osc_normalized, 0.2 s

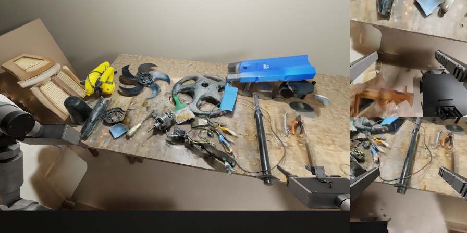R 395 -411 173, 77 -2 -63, -2 -100 2, 92. L 481 398 183, 30 0 -95, -1 -100 -1, 92. Base. Camera 144 1 731, 66 1 -75, 0 -100 -1

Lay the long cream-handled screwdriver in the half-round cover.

[0.000, 0.000, 0.000, 0.000, 0.000, 0.000, -1.00, 0.000, 0.000, 0.000, 0.000, 0.000, 0.000, -1.00, 0.058, -0.025, -0.003]
